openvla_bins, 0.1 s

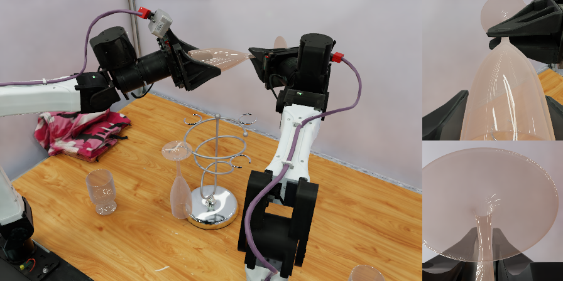R 101 -192 878, -30 -58 76, -1 80 60, 11. L -2 -168 849, 92 -37 8, 30 59 -75, 55. Camera 820, 0 -78 -62

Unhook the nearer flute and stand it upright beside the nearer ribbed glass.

129 130 124 129 127 127 101 128 128 128 128 128 128 108
